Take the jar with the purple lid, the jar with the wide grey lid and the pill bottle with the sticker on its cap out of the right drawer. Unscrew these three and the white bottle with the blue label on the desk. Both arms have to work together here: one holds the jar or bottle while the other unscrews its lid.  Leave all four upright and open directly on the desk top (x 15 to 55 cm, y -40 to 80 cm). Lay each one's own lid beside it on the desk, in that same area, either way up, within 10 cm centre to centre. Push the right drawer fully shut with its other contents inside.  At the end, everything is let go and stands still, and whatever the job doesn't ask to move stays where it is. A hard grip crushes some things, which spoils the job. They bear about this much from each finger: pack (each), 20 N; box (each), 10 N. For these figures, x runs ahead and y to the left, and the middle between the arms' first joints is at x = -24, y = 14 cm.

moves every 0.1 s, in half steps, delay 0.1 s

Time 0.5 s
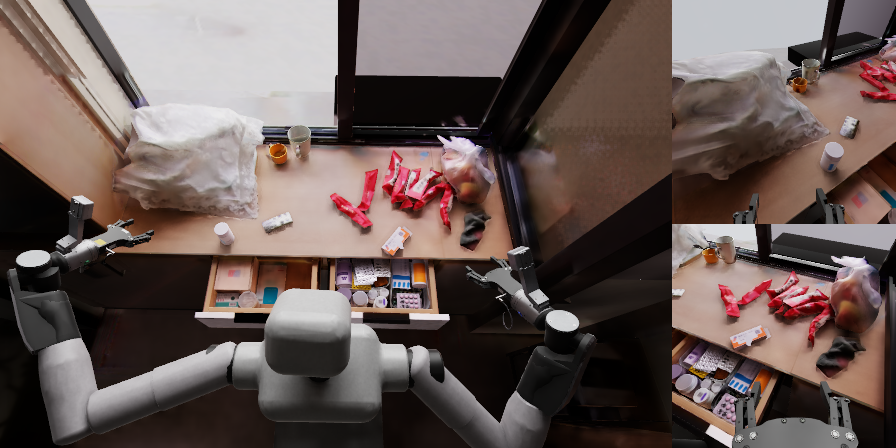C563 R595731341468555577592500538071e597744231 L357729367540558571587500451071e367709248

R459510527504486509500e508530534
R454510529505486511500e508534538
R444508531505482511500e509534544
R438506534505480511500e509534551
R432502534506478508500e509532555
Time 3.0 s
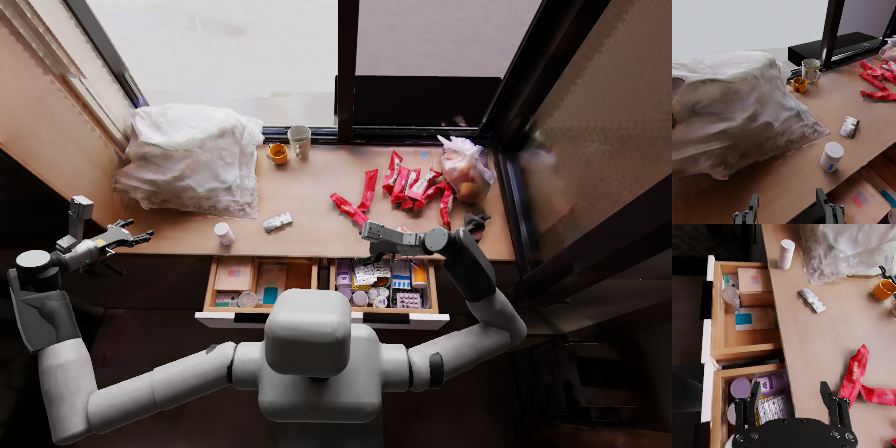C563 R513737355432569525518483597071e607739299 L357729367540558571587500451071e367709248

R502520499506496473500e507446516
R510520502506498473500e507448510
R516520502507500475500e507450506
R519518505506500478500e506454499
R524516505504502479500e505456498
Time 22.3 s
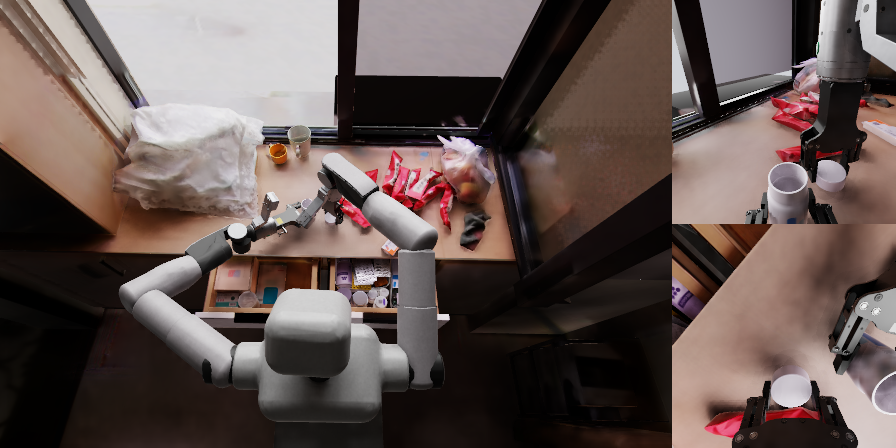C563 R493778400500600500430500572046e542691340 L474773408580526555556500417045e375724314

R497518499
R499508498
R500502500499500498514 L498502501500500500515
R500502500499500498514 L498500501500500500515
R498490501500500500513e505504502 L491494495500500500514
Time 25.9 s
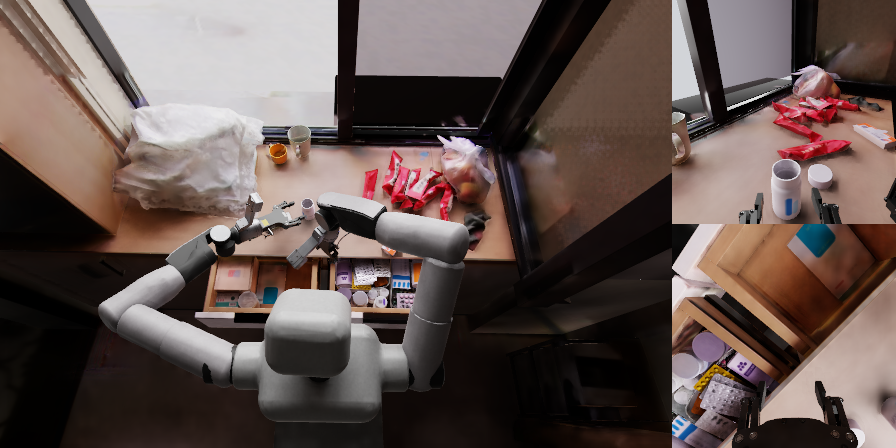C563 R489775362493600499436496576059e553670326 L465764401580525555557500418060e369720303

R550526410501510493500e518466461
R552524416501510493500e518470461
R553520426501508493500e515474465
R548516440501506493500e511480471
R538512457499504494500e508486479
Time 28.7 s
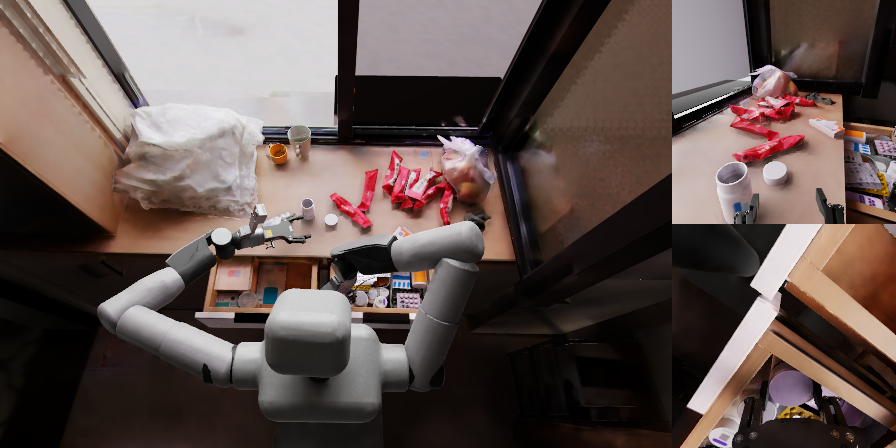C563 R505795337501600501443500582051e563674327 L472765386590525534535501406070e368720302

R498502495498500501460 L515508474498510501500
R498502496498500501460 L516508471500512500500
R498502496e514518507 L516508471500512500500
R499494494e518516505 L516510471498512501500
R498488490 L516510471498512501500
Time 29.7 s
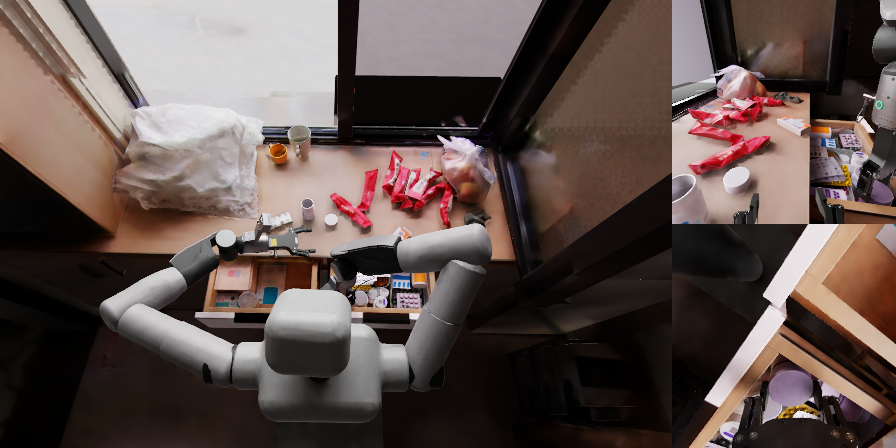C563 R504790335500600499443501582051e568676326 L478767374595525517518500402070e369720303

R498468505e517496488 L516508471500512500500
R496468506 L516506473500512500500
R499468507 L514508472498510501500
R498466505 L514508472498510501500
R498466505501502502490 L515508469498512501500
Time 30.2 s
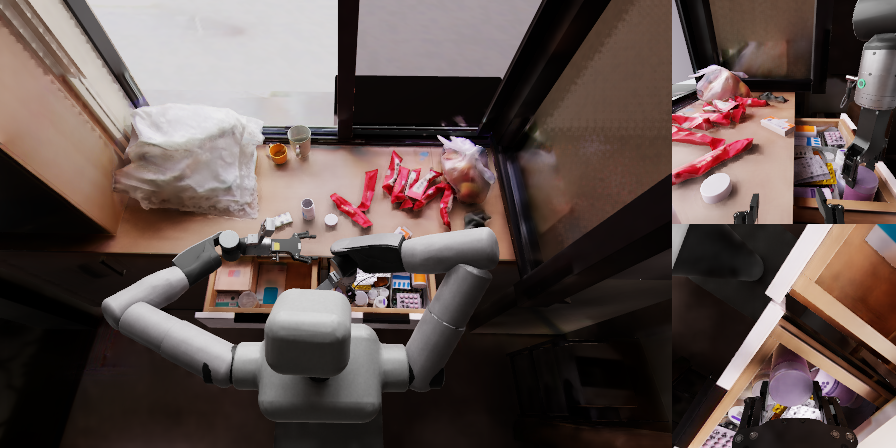C563 R504783335501600499445501583051e570673323 L481768368596526509509501400070e369721304

R498466505 L516508471500512500500
R496466506503504501490 L516508471500512500500
R496468506 L516508471498512501500
R499468507 L514508472500512500500
R500468511 L514508472500510500500
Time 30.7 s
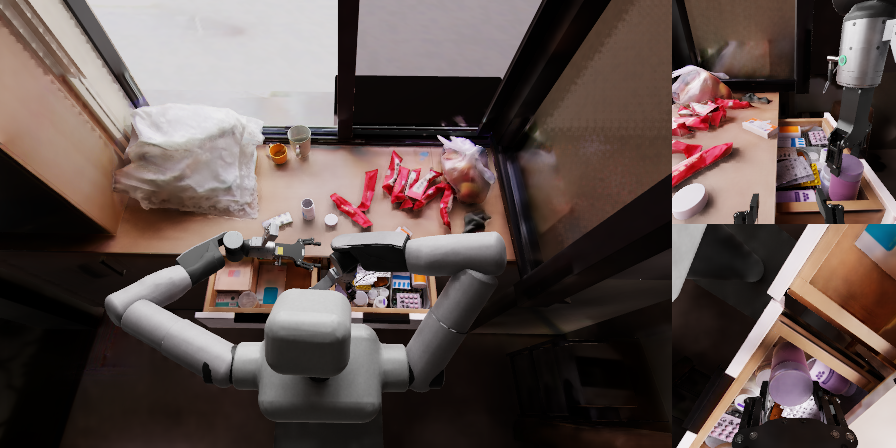C563 R504776335501600499446501584051e572670320 L484769362597525500499501400070e370721306

R499468513501504502490 L514510472499510503500
R501472522 L515508469499512503500
R500474524 L515506469500512500500
R501478528503504501490 L514506472500514500500
R504480529 L515508469498516501500
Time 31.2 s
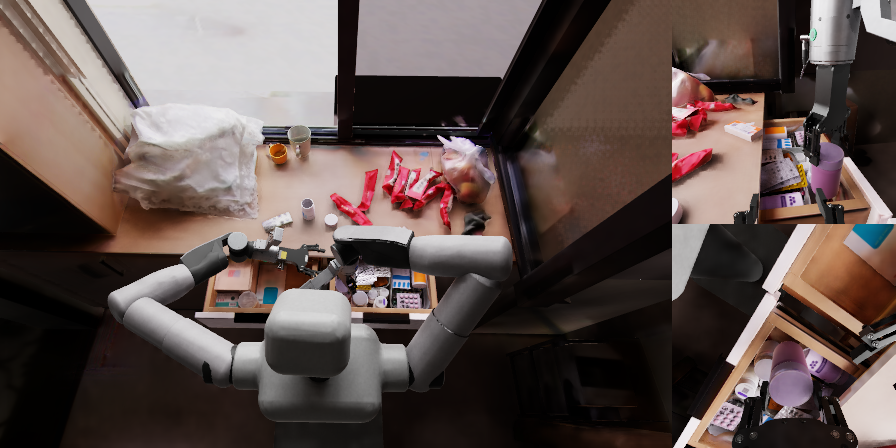C563 R504770338500600499447501585051e573668317 L487770355596526491490501400070e371721308

R505482531503504501490 L515508476500514500500
R505482531 L518508477500510500500
R501480528500504500490 L522510480498506501500
R501480526500506500490 L522508481
R499488518e490488491 L515508485
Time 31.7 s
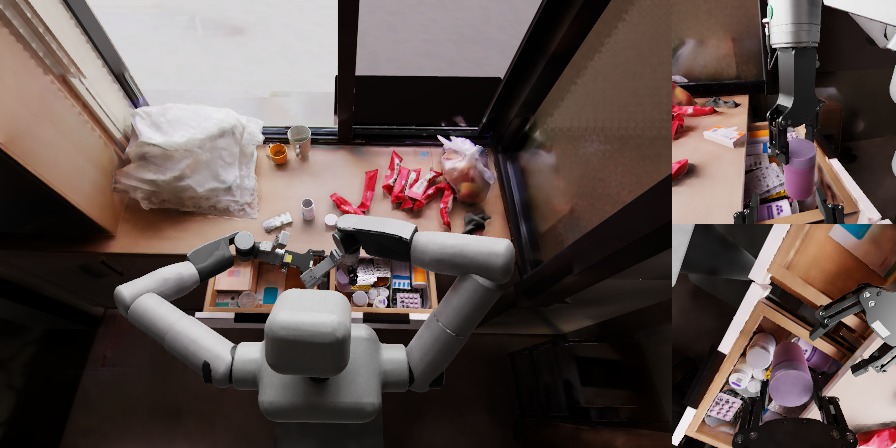C563 R505765344500600499450501586051e573668316 L491771351595525483482501402070e373722311

R495488513e487484490 L516506486
R493484514 L519508489
R492484512 L519506489
R486482508 L516500491
R479480507 L514492492
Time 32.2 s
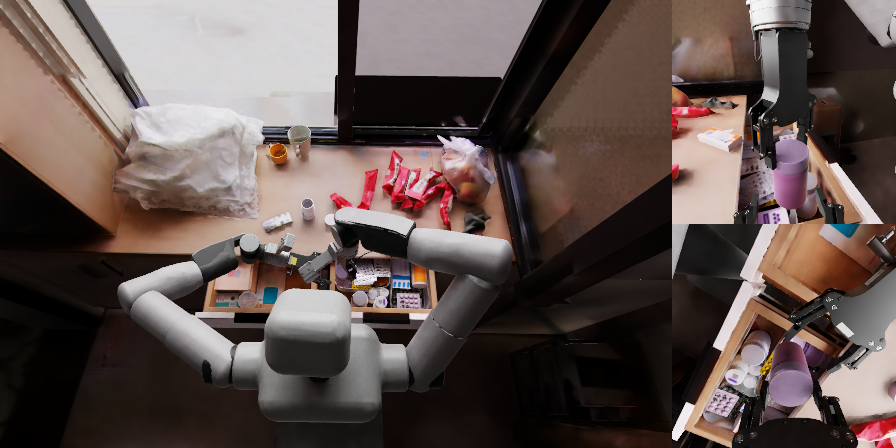C563 R504763347500600499451501587051e570665315 L495771349595525483482500402070e374722313

R475478507 L513486494
R476478506e474482492 L514482496
R477476508e473480488 L515482495
R481478511 L515482495
R487486506 L511490495
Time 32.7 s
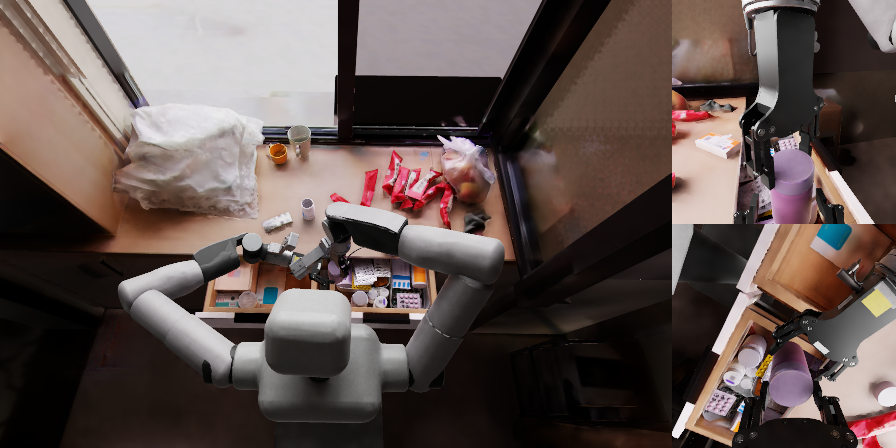C563 R498758348500600499451501587051e565663314 L497768348595526482482500402070e375722314

R495492502 L505496498
R498496501 L504500498501500502460
R499496503 L504500498501500502460
L503500497500500500460
Re495492493 L503500501500500500460
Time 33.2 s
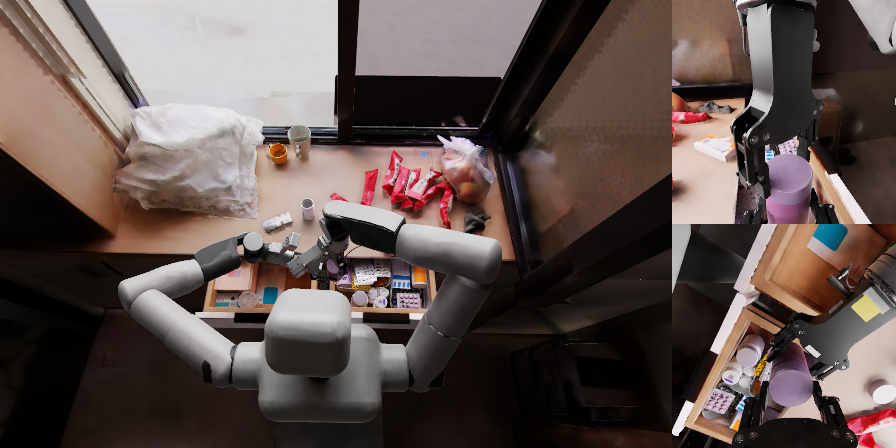C563 R497757348500600499451501587051e564662314 L498767348595526482481500402051e375721314

Re495492493 L503500501500500500460
L501500502500500500460
hold
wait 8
R496498500501474502490
R496498500501446502490
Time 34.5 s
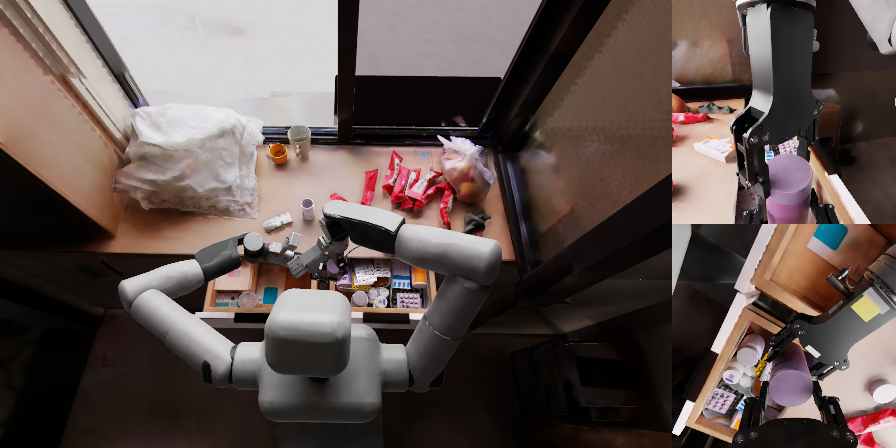C563 R497757349501600499448501585051e563661314 L498767348595526482481500402052e375721314

R496498500500436500490
R496498500500436500490
R496500500499436503490e495496498
R496500500499436503490e493492494
R496498502500436500490
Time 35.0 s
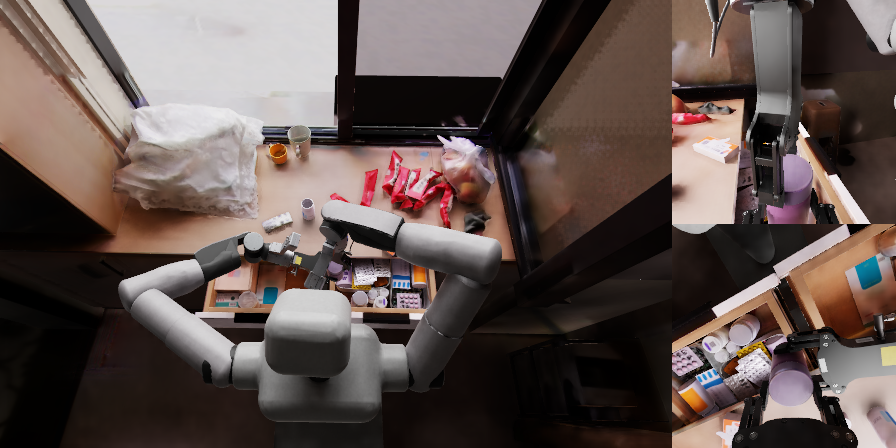C563 R497757349500600500410500543051e563662315 L498767347595526482481500402052e375721314

R496498500500436500490
R496500500500438500490e493498499
R497500499498438501490e489494496
R497498499500436500490
R497500499500436500490
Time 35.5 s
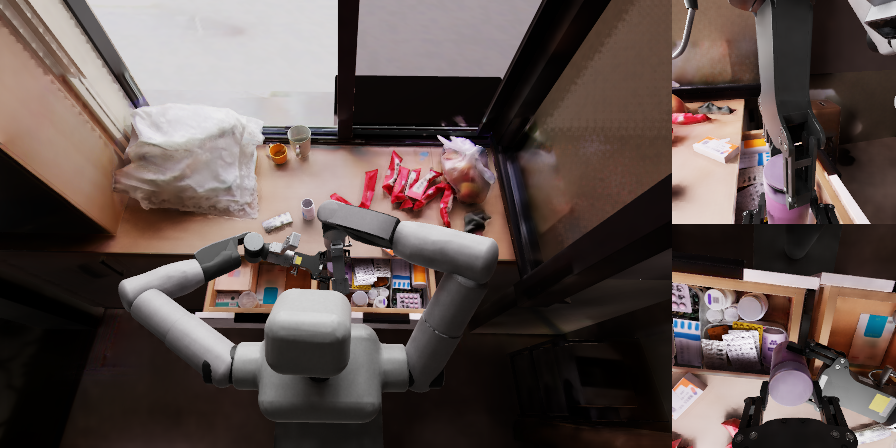C563 R496756349501600500401501485051e562662315 L498767348595526482481500402052e375721314

R497502497498438501490
R498504496498438501490e511520519
R498492496498464501490e506504504
R500480496498492501490
R501474497
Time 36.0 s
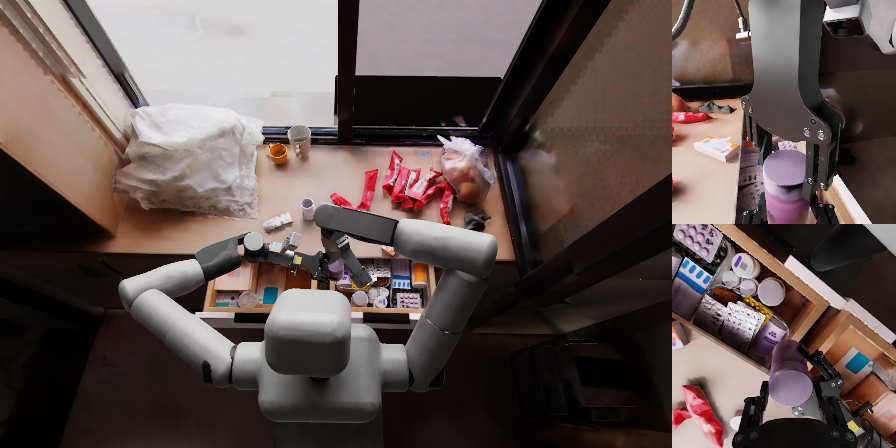C563 R496755349501600501417501444051e563665318 L498767348595526482481500402052e375721314

R501472497
R502484504
R505496507 L500498496
R506502504 L500498496
R506502504 L500498496
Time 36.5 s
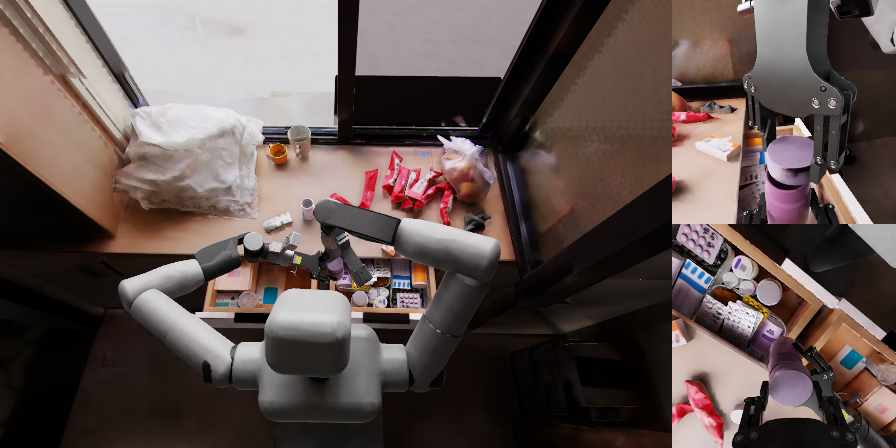C563 R495750348500600500418500443051e563663316 L498767348595526482482500402052e375721314

R506502504 L501500497
R506502504
R503502503
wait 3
R503500512500510500490 L494500507500498500490
R506498524500520500490 L485500515
R507498530500526500490 L480500524500494500490
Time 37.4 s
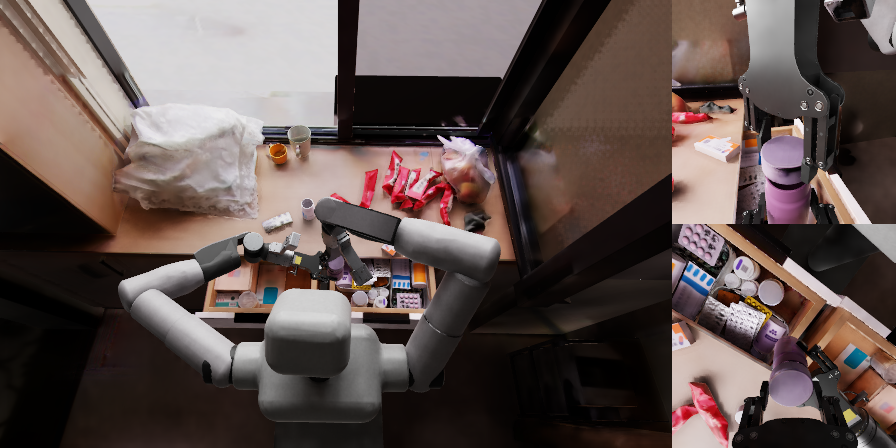C563 R496750350500600500415500447051e563663316 L498767348595526482481500402052e375721314

R507498530500526500490 L478500529500492500490
R507498530500524500490 L477500528502494499490
R507496530500524500490 L477500528502494499490
R505496531500526500490 L479500527501494502490
R501498532502526499490 L479500527501494502490
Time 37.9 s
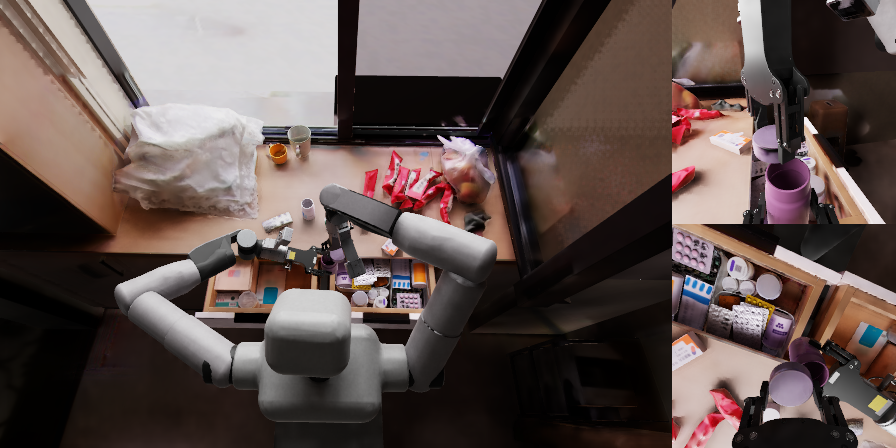C563 R498750357500600499405500468051e560662315 L493767353596526486486500401052e374721312

R500498530502526499490 L477500528500494500490
R498498529500526500490 L477500528500494500490
R499498531500526500490 L477502528500492500490
R496500530500526500490 L479500527500494500490
R493502529500528500490 L478500525500494500490
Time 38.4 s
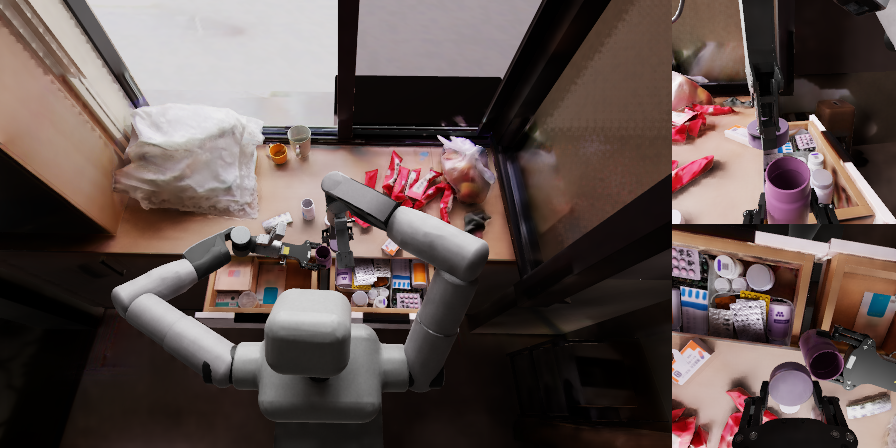C563 R498749365500600500400500490051e556661316 L488767359596526490490500401052e373721311

R491502530500532500490 L478500525501494502490
R491502528500534500490 L476500526501494502490
R491504528500534500490 L477500528500494500490
R488504527500534500490 L477500528500494500490
R485504526500534500490e490518522 L477500528500494500490
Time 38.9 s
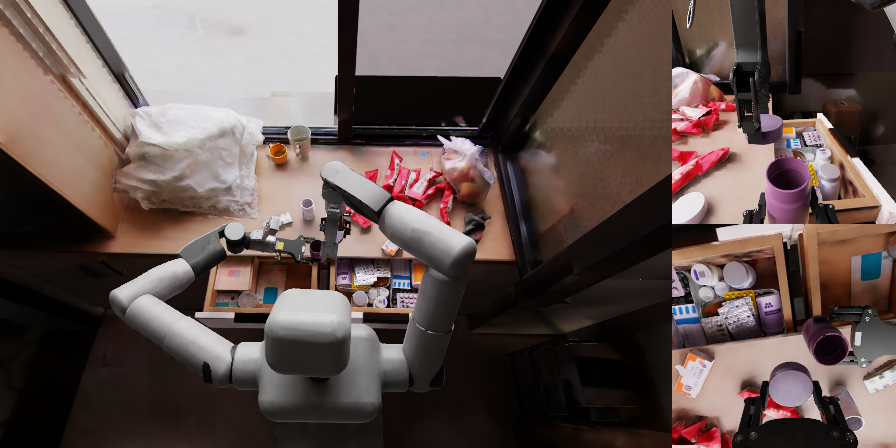C563 R496749372500600500402500520051e550662318 L484767364596526494493500400052e372721310

R483502525500532500490e493522525 L477502528500492500490
R477504523499530503490 L476502526500492500490
R477504523499530503490 L478502525501494502490
R479506522498530501490 L478500525501494502490
R483510521500532500490 L477500528
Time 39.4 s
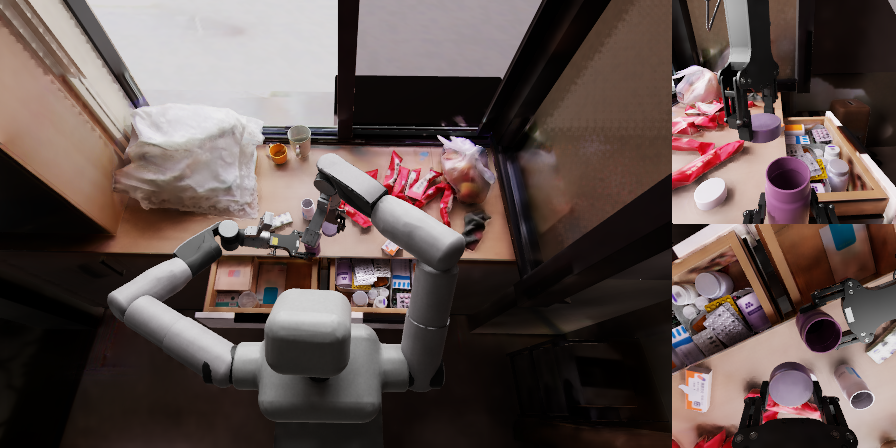C563 R492750378500600500412500547051e547666323 L479767369597526498498500400052e372721309

R482514519500534500490e491524524 L476500526500494500490
R483520516500534500490e496528526 L477500528502494499490
R480524513499534503490 L478500525500494500490
R485526511498520501490 L476500526500494500490
R489528509 L478500525500494500490
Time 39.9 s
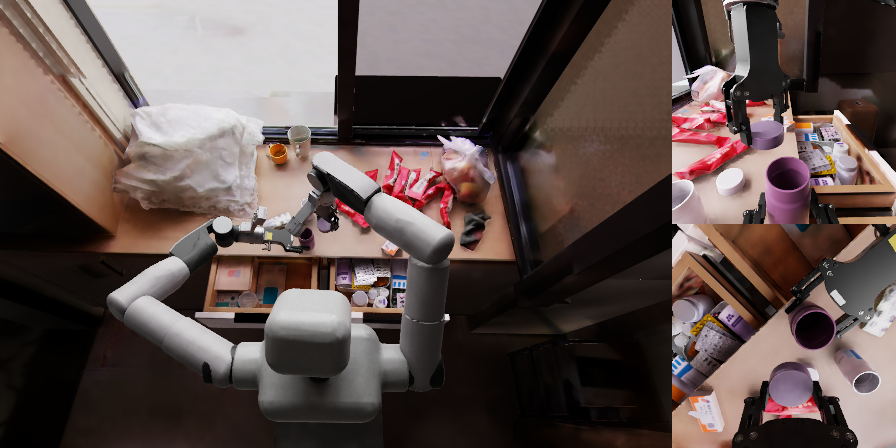C563 R489754382500600500429500571051e544670327 L474767375597526502502500400052e372721309

R491530509e503526521 L476502526500492500490
R492532508e507526521 L478504525500490500490
R490532502 L479510522500492500490
R493530503 L481516521
R495530504 L485524515
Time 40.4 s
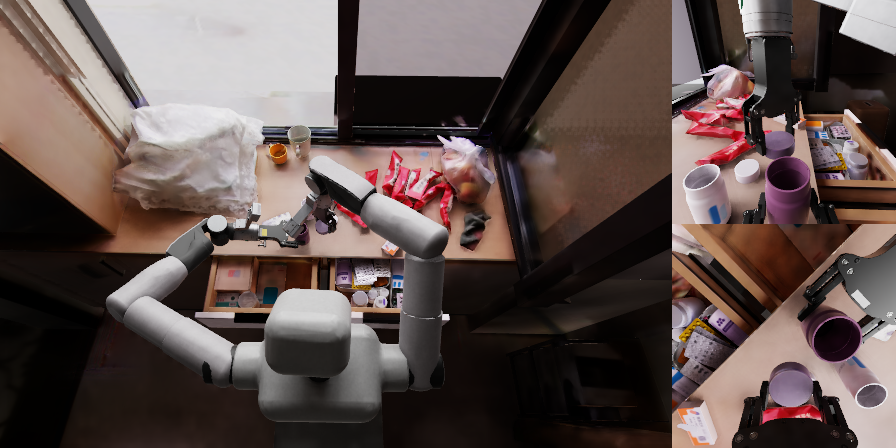C563 R487761384501600500430501571051e543675331 L469768380597525507507501400052e372721309

R496532502 L491528509
R498534501e508520514 L495528504
R499534498e511522515 L498524501
R496532495 L498514501
R497530497 L496508502
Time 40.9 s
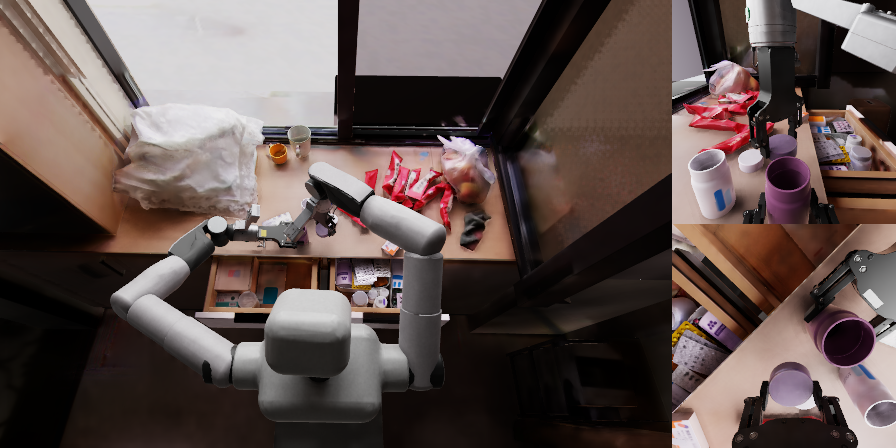C563 R487768385501600500430501571051e543679333 L468773381597525507507500400052e373723310

R498530501 L497504503
R500532500 L497504503
R499534498 L499504503
R499534498e508524514 L498504501
R499530498e510524513 L498504501
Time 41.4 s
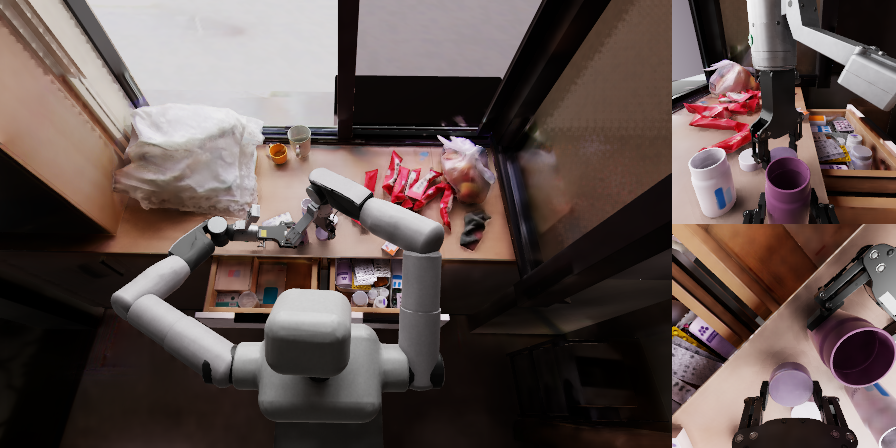C563 R487775385501600500430500572051e543682335 L468773382597525507507500400052e373723310

R496528495 L498504501
R497516499 L498504501
R499506498
R500502500501500502514 L498504501499500503520
R500500500501500502506 L498502501499500503520
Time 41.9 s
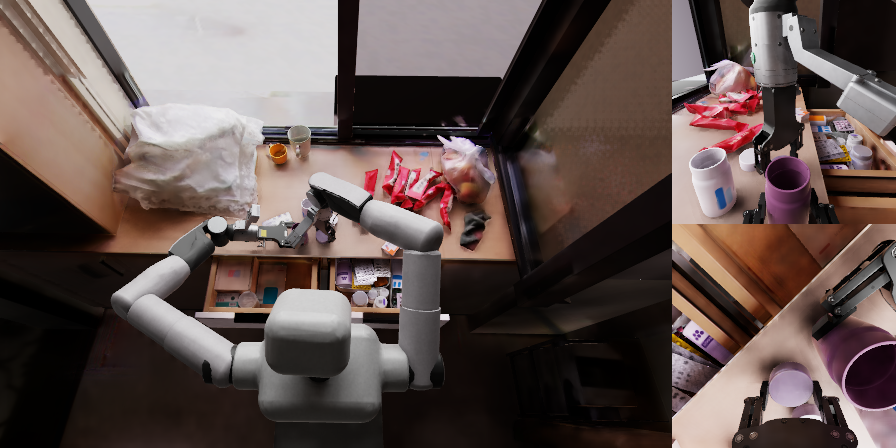C563 R486780384501600500430501571052e544685337 L468773382596525507508500400052e373723310

R501488502 L488494499500500500517
R499476503 L482480499
R498468501 L476478500
R497466499 L477476502
R496470491 L476476500
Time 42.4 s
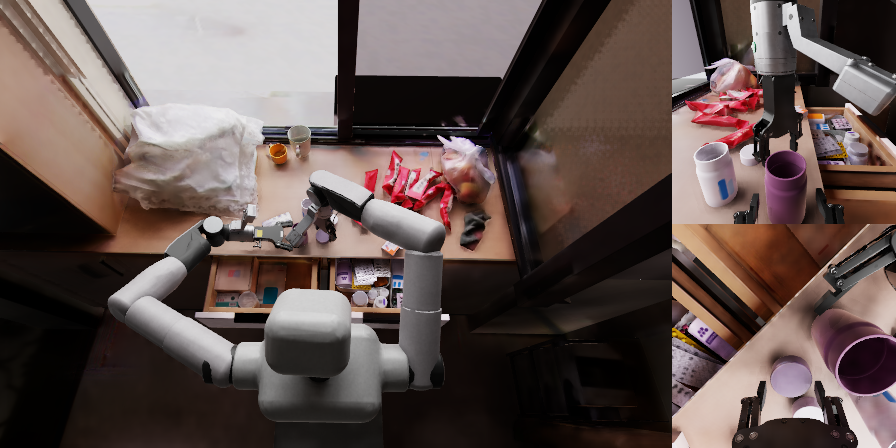C563 R487776384501600500430501571057e545683336 L464772381596526507508500400070e372722308

R497474484 L476476500
R497476479 L479474496
R499478478 L482472493
R498478477 L485470487
R498478477 L489468485
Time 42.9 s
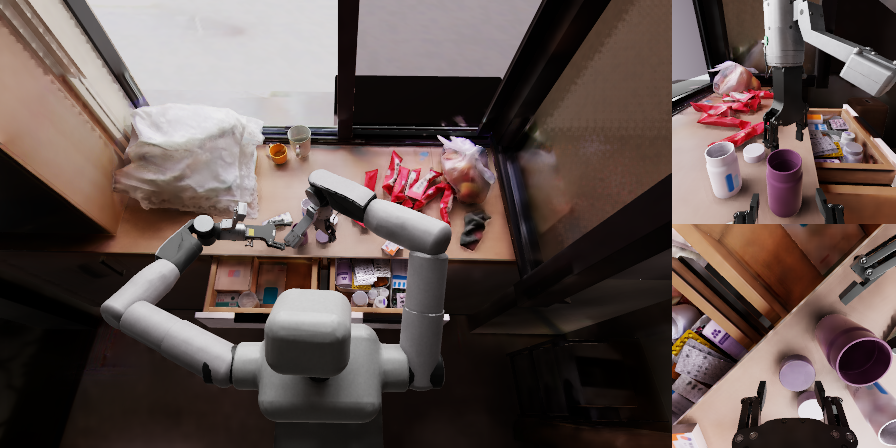C563 R487770380500600500430500571057e547679333 L459768380596526508508500400070e369720304

R497478477 L493468484
R498478477 L494470481
R498478477 L494470481
R498478477e500472480 L492470482
R498486486e495478485 L497478488
